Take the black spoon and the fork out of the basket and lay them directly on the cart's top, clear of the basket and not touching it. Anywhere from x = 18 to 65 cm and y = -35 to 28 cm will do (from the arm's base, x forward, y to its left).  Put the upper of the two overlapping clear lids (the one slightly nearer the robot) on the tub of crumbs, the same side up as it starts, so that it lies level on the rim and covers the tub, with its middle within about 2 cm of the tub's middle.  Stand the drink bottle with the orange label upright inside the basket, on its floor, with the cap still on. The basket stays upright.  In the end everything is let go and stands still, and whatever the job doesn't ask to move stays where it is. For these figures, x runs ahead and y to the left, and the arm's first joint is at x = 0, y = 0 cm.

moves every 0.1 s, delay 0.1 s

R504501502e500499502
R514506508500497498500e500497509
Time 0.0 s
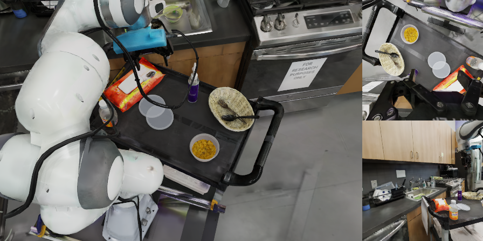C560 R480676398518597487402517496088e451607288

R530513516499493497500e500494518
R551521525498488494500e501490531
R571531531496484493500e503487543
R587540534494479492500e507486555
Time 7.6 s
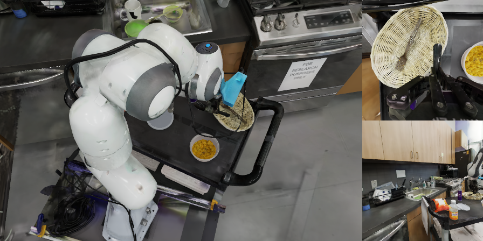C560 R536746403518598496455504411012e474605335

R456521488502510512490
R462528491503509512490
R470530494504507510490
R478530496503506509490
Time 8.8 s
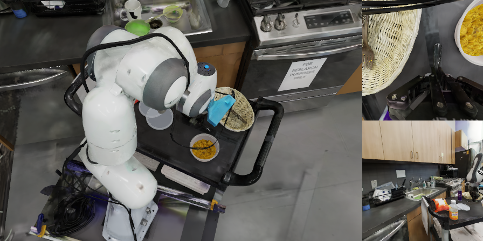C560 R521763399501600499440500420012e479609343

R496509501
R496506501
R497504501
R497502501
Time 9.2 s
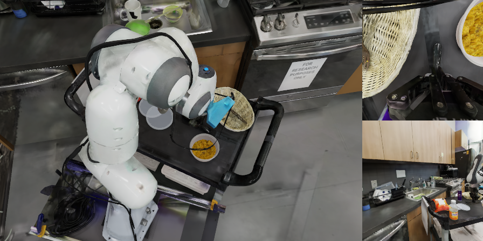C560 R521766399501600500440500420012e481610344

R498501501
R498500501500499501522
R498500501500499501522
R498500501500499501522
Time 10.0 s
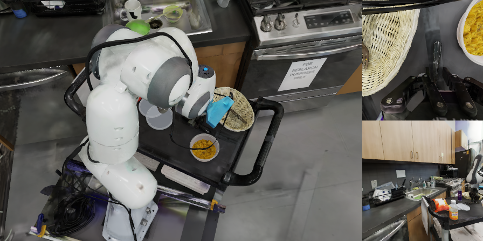C560 R520766400500600500441500419034e481610345

hold
hold
hold
hold
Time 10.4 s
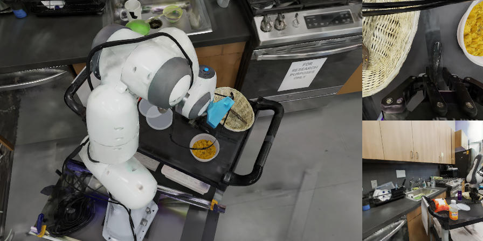C560 R520766399500600500441500419034e481610344

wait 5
R499491499
R500481500
R506463502499501500500
R512447504499503498500
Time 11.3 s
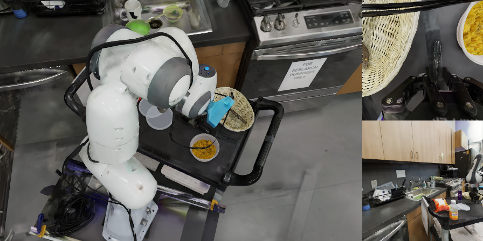C560 R520765400499600499440499420034e480609344

R528441509498507496500
R540441512498510495500
R546456514497512495500
R549471513496512494500
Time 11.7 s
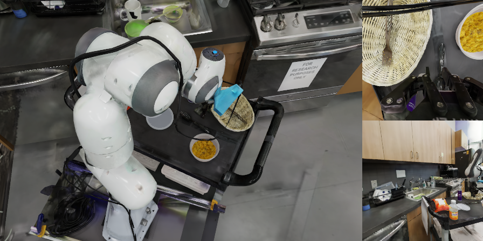C560 R528750404500600498436499423034e475606338

R548485512495511494500
R548496514494511495500
R549503516494511495500
R550506518494511495500
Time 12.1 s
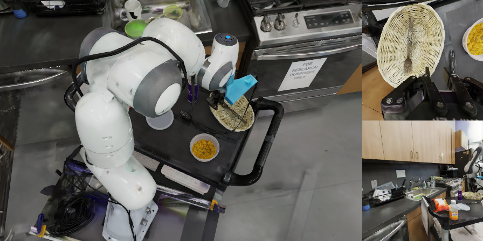C560 R540742408504600495428499430034e477607339

R539507512495508496500
R533514509496507496500
R527519505496505496500
R525521503496505496500
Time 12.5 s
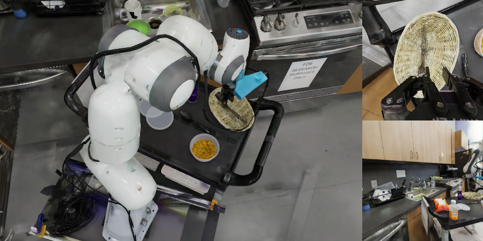C560 R550744413505600492423499436034e484611344

R523520502497504496500
R521517502497504496500
R517511502498503496500
R514510501498502496500
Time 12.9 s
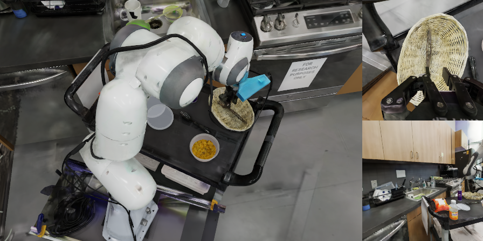C560 R554749413504599490421497438034e488614348

R512509499499501496500
R510510498499501495500
R510511498499501495500
R510512498499501495500
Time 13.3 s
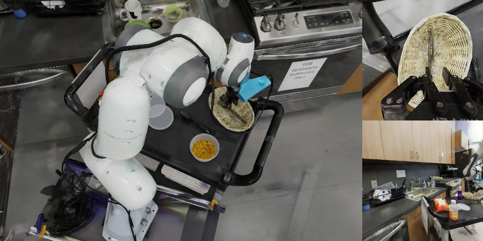C560 R555752413504599489421496439034e490615350

R510511500500501495500
R510508500500501495500
R510506501501500495500
R510504501501500495500
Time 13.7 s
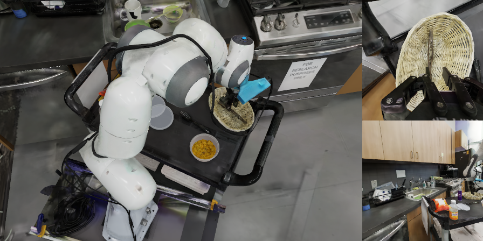C560 R555754413504599488421496439034e491616351

R510503501501500495500
R510502500500500495500
R509502500500500495500
R507503500500501496500
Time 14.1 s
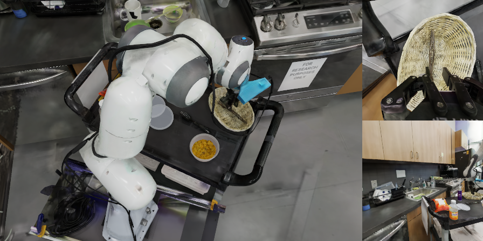C560 R556754413505599489421497439034e491616351

R503502501
hold
hold
hold
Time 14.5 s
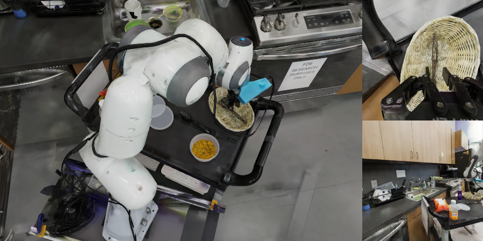C560 R557755413508599489420500439034e491617351

hold
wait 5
R500505498501498501500
R501511498502497502500
R501512498502496502500
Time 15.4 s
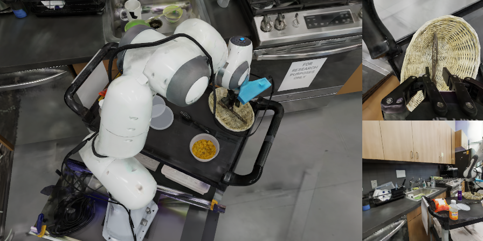C560 R557755413508599489420500439034e491617352

R502514497502497502500
R501514498501498502500
R501514499501498502500
R501513499
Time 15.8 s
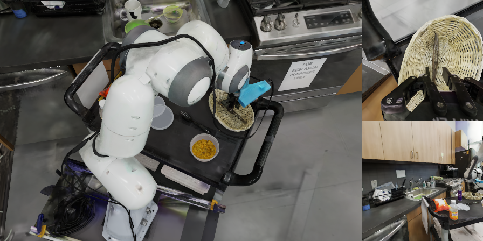C560 R558758412508599490421500438034e493618352

R501513499
R502513499
R502510499
R502508499
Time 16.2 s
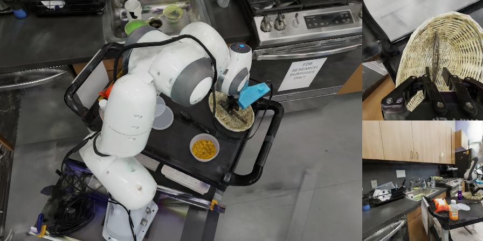C560 R557761412508599490421500438034e494619353

R502505500
R503503500
R503503500
R503503500501498501466
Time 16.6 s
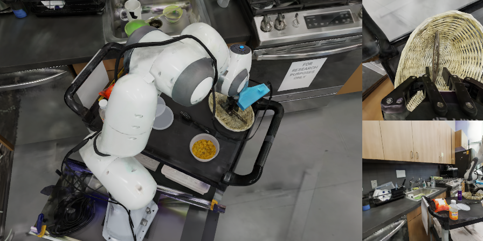C560 R557762412508599490421500438034e494620354

R502503500501499501466
R501502501501499501470
R499501502501500501480
R498500503500500501489
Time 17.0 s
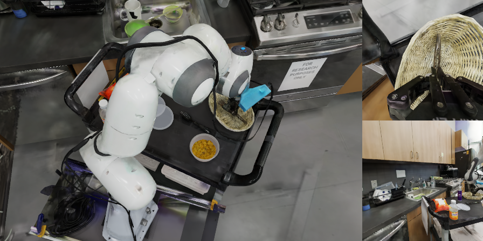C560 R558763411508599490422500437011e495620353

R498500503500500501489
R498500503500501501489
R498500502
hold
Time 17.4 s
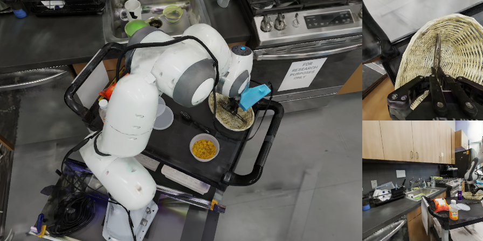C560 R558763412507599491423500437011e495620353

hold
hold
hold
hold
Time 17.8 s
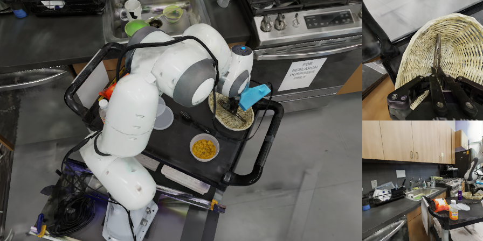C560 R558763412507599491422500437011e495620354

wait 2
R499490499
R499480499
R500460499
R500440498
